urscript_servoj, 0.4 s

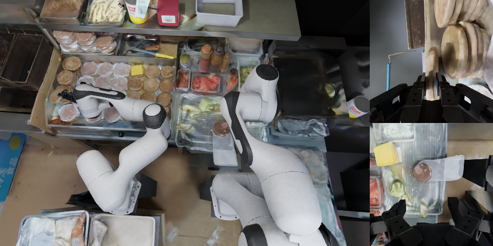R joints 1 -42 0 -154 1 112 46, 326 -272 458, 0 1 -100, -100 0 0, 85. L joints 130 -97 -110 -134 14 185 -76, 468 688 241, 13 97 -21, -4 -20 -98, 16. Camera -40 -33 1313, 33 0 -94, 5 -100 2
servoj([0.0172, -0.7257, -0.0023, -2.6863, 0.0114, 1.9627, 0.7996]) # right
rq_move(0) # right
servoj([2.2705, -1.6847, -1.9133, -2.3351, 0.2371, 3.2272, -1.3254]) # left
rq_move(208) # left

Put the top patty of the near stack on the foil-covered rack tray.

servoj([2.1053, -1.6318, -1.8693, -2.4730, 0.2486, 3.1753, -1.3027]) # left
